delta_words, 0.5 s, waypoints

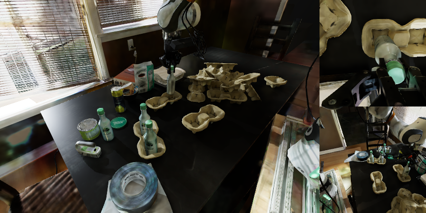R 49 344 803, -1 100 2, -82 0 -57, 25. Camera 540, -2 58 81, 100 4 0

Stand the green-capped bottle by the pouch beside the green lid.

R right 4 up 10 near 3 tipnear 1 tipright 1 close 25
